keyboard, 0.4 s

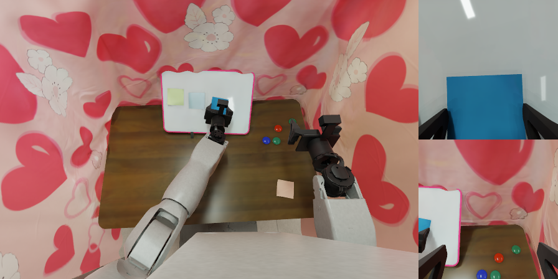R 306 583 287, -1 34 94, 100 -2 1, 89. L 44 831 487, 8 36 93, 98 13 -14, 73. Base. Head 0 69. Camera 958, 0 93 37, 100 0 0

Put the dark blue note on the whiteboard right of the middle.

L> d4 r7 w3 i1 x6
